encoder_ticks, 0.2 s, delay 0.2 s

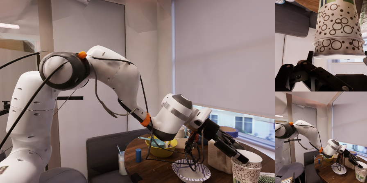R joints -13 12 -3 -110 -79 144 102, 682 -277 132, 45 -71 -54, 84 54 0, 87. Camera 132 -539 392, 45 89 -6, 89 -45 -1
1906,2183,2011,791,1154,3691,3213,87

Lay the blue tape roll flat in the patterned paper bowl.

1897,2106,2038,790,1367,3679,2963,87
